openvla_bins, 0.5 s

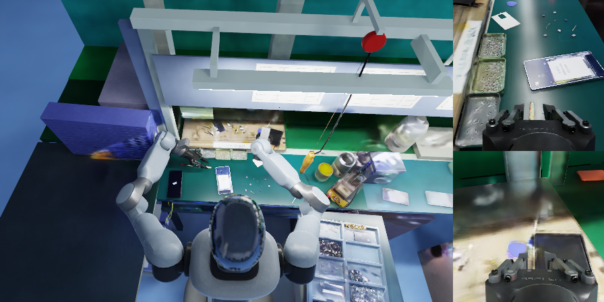R 231 -101 1578, 21 -29 93, 96 25 -14, 25. L -109 81 1512, 66 45 61, -11 85 -51, 31. Camera 1368, 1 -52 -86

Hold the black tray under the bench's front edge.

128 127 131 128 129 130 61 129 128 130 128 129 129 77
